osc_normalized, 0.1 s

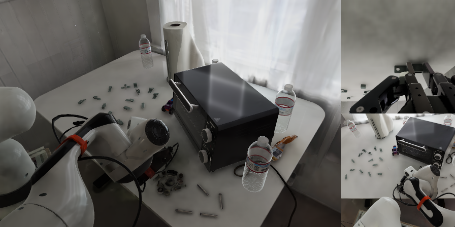R 278 67 17, -20 65 -73, -96 -30 0, 21. Camera 190 -541 647, 35 70 -62, 86 -51 -9

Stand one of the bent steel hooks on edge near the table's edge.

[0.002, -0.002, -0.001, 0.000, 0.000, 0.000, 1.00]
